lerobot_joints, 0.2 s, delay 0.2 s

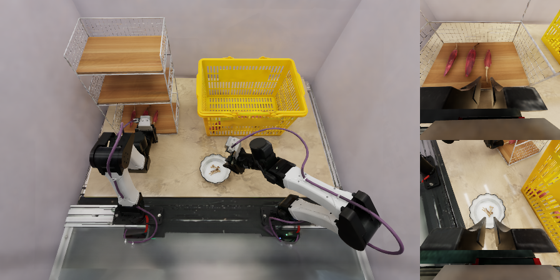R joints 42 58 29 -3 -23 -13, 191 -57 125, 33 81 -49, 92 -38 -1, 22. L joints -1 107 20 75 -1 -1, 403 296 43, 98 0 -21, 0 -100 2, 22. Camera -162 17 957, 48 -1 -88, 0 -100 1
{"right_j1.pos": 41.9, "right_j2.pos": 58.0, "right_j3.pos": 29.4, "right_j4.pos": -2.6, "right_j5.pos": -22.6, "right_j6.pos": -13.1, "right_grip.pos": 25, "left_j1.pos": -1.4, "left_j2.pos": 106.5, "left_j3.pos": 20.1, "left_j4.pos": 75.2, "left_j5.pos": -1.2, "left_j6.pos": -1.2, "left_grip.pos": 26}

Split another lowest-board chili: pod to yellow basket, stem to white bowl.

{"right_j1.pos": 41.9, "right_j2.pos": 58.0, "right_j3.pos": 29.4, "right_j4.pos": -2.6, "right_j5.pos": -22.6, "right_j6.pos": -13.1, "right_grip.pos": 25, "left_j1.pos": -1.5, "left_j2.pos": 110.7, "left_j3.pos": 25.6, "left_j4.pos": 74.2, "left_j5.pos": -1.3, "left_j6.pos": -1.2, "left_grip.pos": 26}
